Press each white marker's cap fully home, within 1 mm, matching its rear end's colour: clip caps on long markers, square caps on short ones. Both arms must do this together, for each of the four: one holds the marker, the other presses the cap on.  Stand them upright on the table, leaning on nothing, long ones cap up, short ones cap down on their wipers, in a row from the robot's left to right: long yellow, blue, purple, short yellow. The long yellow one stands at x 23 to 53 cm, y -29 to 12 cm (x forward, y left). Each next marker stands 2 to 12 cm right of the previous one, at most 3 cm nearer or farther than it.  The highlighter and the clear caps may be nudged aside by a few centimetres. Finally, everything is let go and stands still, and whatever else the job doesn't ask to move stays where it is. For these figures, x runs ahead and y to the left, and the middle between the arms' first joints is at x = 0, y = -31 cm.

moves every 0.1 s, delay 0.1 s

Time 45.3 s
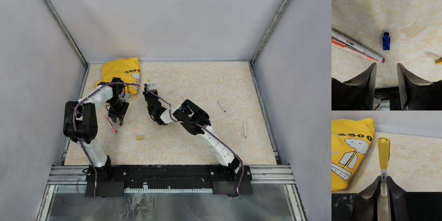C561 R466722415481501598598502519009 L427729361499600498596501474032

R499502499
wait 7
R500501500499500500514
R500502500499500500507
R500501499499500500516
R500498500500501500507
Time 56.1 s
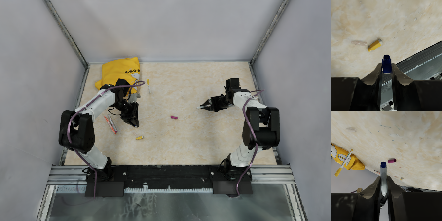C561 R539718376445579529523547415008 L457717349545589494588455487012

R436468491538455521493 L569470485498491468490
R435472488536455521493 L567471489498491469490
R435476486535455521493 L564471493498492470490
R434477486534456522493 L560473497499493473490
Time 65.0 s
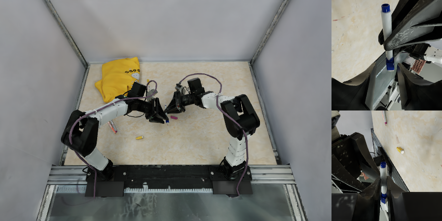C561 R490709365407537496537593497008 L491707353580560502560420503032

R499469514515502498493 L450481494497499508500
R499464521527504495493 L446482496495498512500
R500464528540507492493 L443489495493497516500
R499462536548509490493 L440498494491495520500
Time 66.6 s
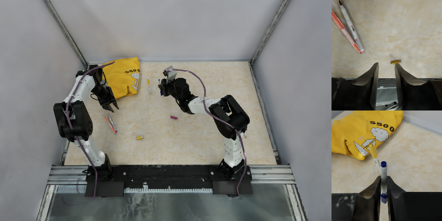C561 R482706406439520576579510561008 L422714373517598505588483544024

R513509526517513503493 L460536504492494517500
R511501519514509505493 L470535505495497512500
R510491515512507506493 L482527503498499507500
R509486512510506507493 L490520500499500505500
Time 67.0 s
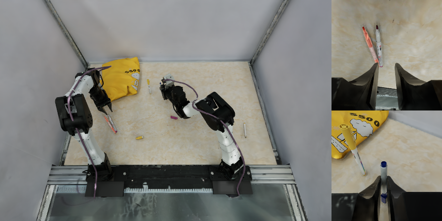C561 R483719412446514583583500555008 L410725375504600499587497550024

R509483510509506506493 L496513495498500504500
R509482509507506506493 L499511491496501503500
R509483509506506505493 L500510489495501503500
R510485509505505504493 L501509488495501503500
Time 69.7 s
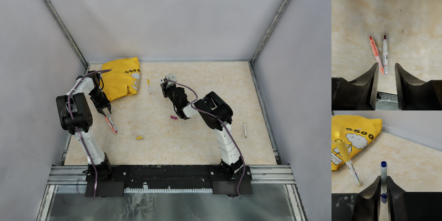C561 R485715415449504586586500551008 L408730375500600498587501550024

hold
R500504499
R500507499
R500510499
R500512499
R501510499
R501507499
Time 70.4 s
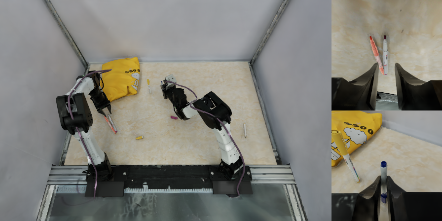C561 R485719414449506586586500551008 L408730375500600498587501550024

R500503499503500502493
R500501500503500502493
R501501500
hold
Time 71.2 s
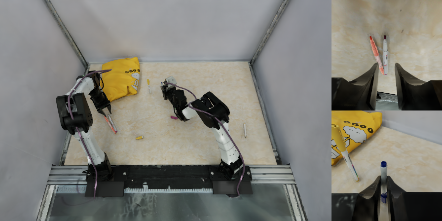C561 R485721414449504586586500551008 L408730375500600498587501550024

R501502499
hold
hold
hold
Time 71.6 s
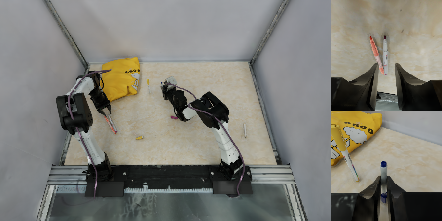C561 R485721414449503586586500551008 L408730375500600498587501550024

R500501500500500500514
R500501500500500500508
R501501500500500500516
R500499500500500500507
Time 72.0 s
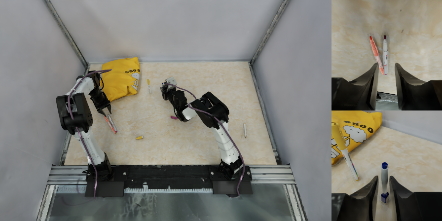C561 R485721414449504586586500551018 L408730375500600498587501550024

R501496498500500500509
R502496496
R507494487
R511489480
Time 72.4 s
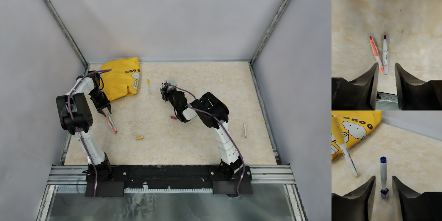C561 R486724413449506586586500551027 L408730375500600498587501550024

R516481466497496494500
R518465459494492489500
R514454461491489484500
R508457466488487480500
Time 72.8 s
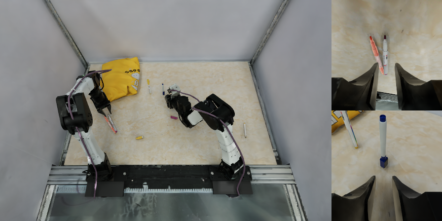C561 R493727401448520583585498553027 L408730375500600498587501550024

R507480469483486475500
R508507467477485470500
R507514468474485468500
R508508468475484468500
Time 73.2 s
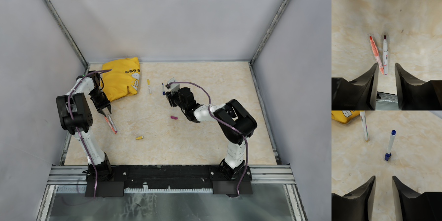C561 R495718394445540573577490563027 L408729375500600498587501550024

R508499467476484468500
R509494465476483469500
R510494463474482467505
R508499459472481466505
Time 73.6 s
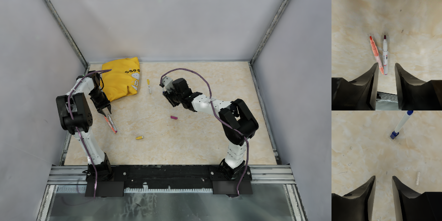C561 R498718389453569556566486573028 L408729375500600498587501550024

R509510455469480463505
R514519450466480460500
R519521448465480459500
R522517449466480458500
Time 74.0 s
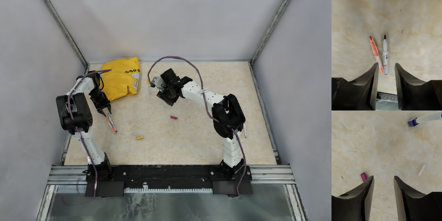C561 R496718384469591529550489586033 L408730375500600498587501550024

R524519452472483465500
R524522455477486471500
R523519462484490480500
R516510475491493488500
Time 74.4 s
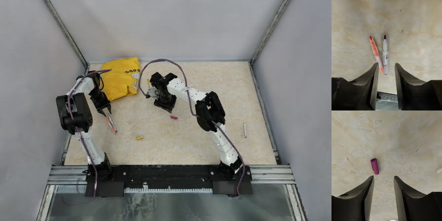C561 R499728374495600503536499593033 L408729375500600498587501550024

R508501486495495494500
R506498489497495496500
R504496490497495496500
R504496490498496496500
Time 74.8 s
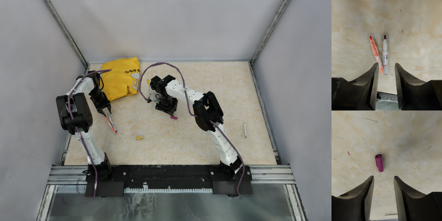C561 R501730372500600499534501594033 L408729375500600498587501550024

R504496490498496496500
R503496491498496497500
R503496491498496497500
R503496492498497498500
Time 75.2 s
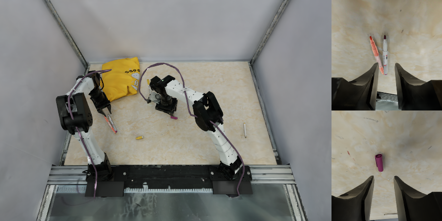C561 R501730372501600499532501595033 L408729375500600498587501550024

R503497494498499498500
R503497496
R502497499
R500497500
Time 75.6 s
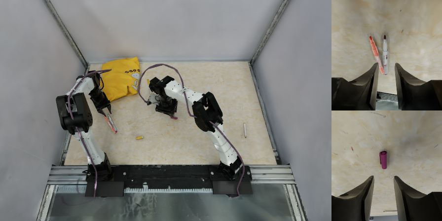C561 R502730370504600497530502595033 L408729375500600498587501550024

R499498501
R499498502
R499498502
R498498502
R499498502
R499498502
R498498502
R499498502
R499498502
R499498502
R499498502
R499498502
R499498502
R499498502 L499505502
R499498502 L498511503
R499499501 L498518504500501500500
R498498501 L498526504
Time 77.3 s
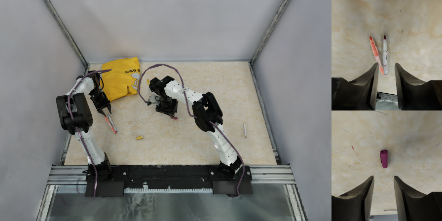C561 R502730369504600496530502595033 L408729375500600498587501550024

R499499501 L499531502
R499498501 L499537498
R499499501 L500532495496501500500
L500525495497501500500
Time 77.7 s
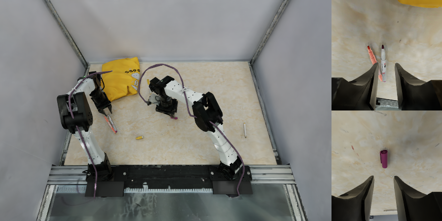C561 R502729369504600496530502595033 L408734377500600500587500550024

L503518489
L506516482
R498504500500499500500 L509514475497501500500
R497509500 L511508476
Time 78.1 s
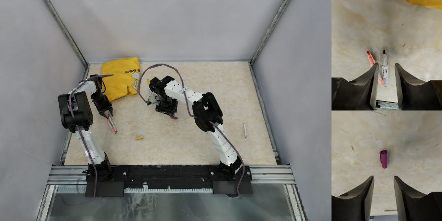C561 R502729370504600497531502595033 L408738374500600498587501550024

R496516499500498500500 L511501480
R497523498 L511500481
R499528496 L508502486
R502531493498498498500 L505505491
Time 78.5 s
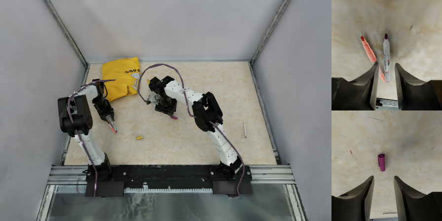C561 R501730371502600499531501595033 L411738367500600498587501548024

R503530492497498497500 L502508497
R503528492497498497500 L501511497
R502525493497498497500 L501512496
R503525492496498497500 L502513495
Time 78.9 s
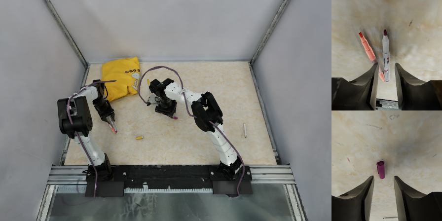C561 R501734371501600500531500595033 L412738367500600499587500549024

R505524490496498496500 L502511495
R506523489495498495500 L502511495
R507522489495498495500 L502510494
R506520489495498495500 L502510494
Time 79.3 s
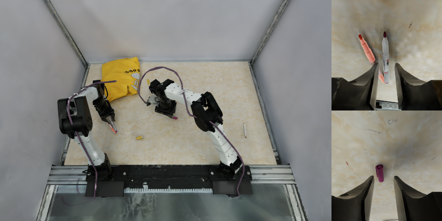C561 R500735372500600501531499595033 L412738367500600500587500549024

R506520489495498495500 L502510493
R506520489495498495500 L502510493
R506519489495498495500 L501509494
R504517491496498496500 L501506497
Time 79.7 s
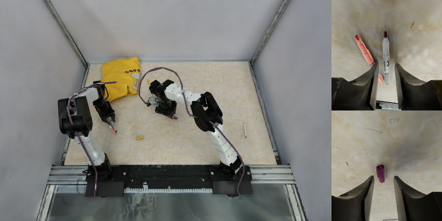C561 R501737371501600500531500595033 L412740366500600499587500549024

R502511494497498498500 L500504499
R501503498 L500504499
L500503498
L499503498
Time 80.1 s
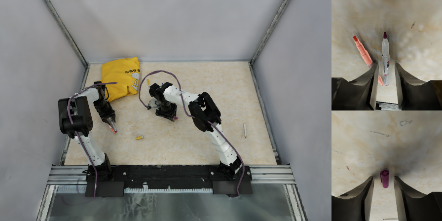C561 R502740369504600497529501596033 L412740366500600499587501549024

L499502498
R501500500500500500467 L499502498498500500476
R501500500500500500467 L500502498498500500476
R500500499499501501480 L499501497498500500485
R500499499499501501489 L499501498498500500492
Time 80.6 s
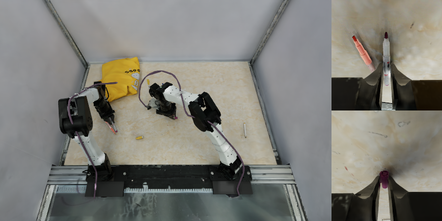C561 R502740370504600498529500596012 L412740366500600499587500549009

R500499499499501501489 L499500498498500500492
R500499499499501500489 L499499498498500500492
L501489497
R499498499 L503479496
R500488499 L522461491500503494492
R500478499 L540443489504506488492
R504457498495509507490 L563435485508510480492
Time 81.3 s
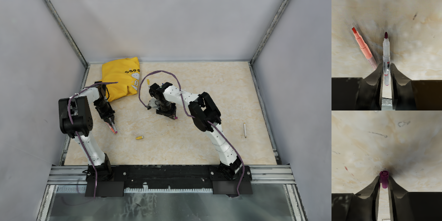C561 R502740369504600498529501596012 L414738364501600496588502548009

R507437501492518513490 L579431482510511474492
R510428504489528520490 L590441478509512470492
R515424506487535524490 L595451472506512467492
R516428502486538526490 L597460468505512466492
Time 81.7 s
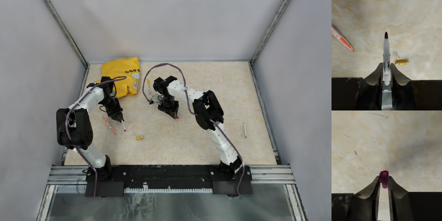C561 R504731368494599485542516589012 L436721360519598504592481535009

R511435497485539527490 L597463468505511466492
R507446493484538528490 L598463473507511465492
R507454489482538528490 L600462478509510464492
R505459493483538529490 L601463481509510464492
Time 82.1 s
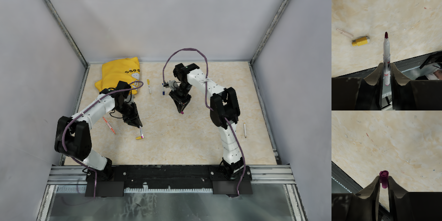C561 R511717368464591478567542562012 L463715348543590501588457521009

R503459498484539530490 L602463483509510464492
R501460501487538530490 L601464486509509464492
R499461502488537530490 L600465488509509465492
R495467499491531526490 L589472493507506471492
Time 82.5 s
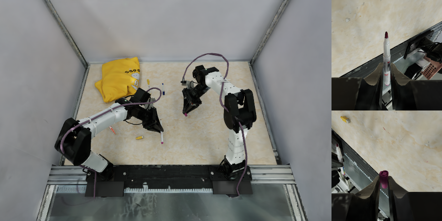C561 R516712364436575480571567521012 L491711339565576499576435508009

R491471498494526522490 L578478497505504477492
R487478499499517516490 L557482503503502483492
R485483501503510511490 L542481509504500486492
R488484506506505507490 L528476513505499488492
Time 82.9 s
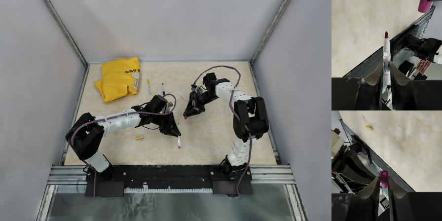C561 R515709359422561490562578495012 L510712335574567496567426504009

R491485508507503505490 L520474513506499489492
R494484508507501504490 L515474510506500490492
R494484506506500503490 L513476509506501491492
R495484504506500503490 L512477508506501492492
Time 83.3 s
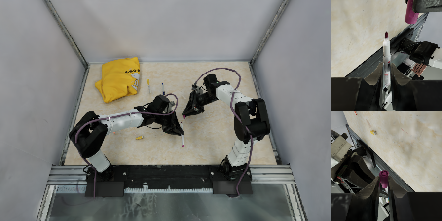C561 R514709360420559494560580493012 L513712336576565497565424505009

R495484504506500503490 L511478507505502492492
R496485504506500503490 L510480506505502493492
R497489503504499502490 L506485503503502495492
R498495502 L503491499501502497492
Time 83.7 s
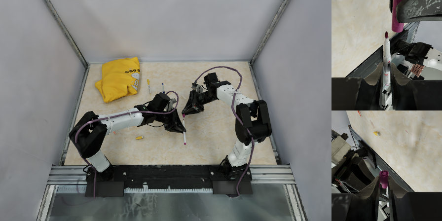C561 R513706361419558496558581496012 L516708338579561500561421502009

R499499502 L500495497
R499500502 L499496497
R500500502 L499497497
R500500502 L499497498
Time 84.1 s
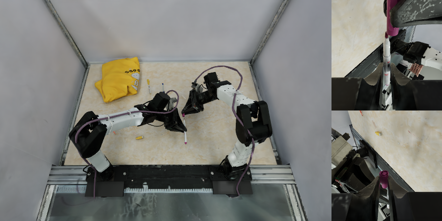C561 R513705361418557496557582497012 L516707338580560499560420502009

L499498499
R500502500 L499498500
R500503499
R501504499
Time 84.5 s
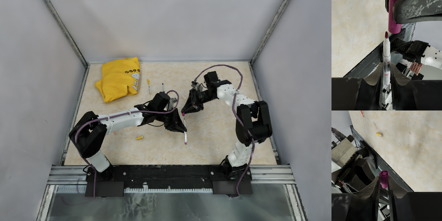C561 R513704361418557497557582498012 L516706338580559499559420502009

R501504499
R500503499
R500502500
hold
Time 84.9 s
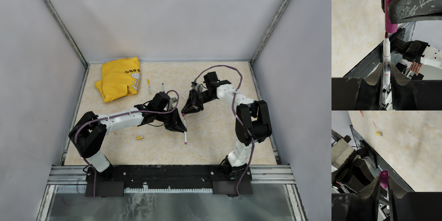C561 R513705361418557496557582497012 L517706338581559499559419501009

hold
L499502500
L499502500
hold
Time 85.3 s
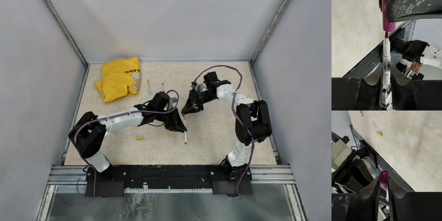C561 R513705361418557496558582497012 L516706338581559499559419501009

hold
R500502499
R500503497
R500503496
R500503495
R500503495
R501503496
R501503496
R501503496
R501503496
R501502497
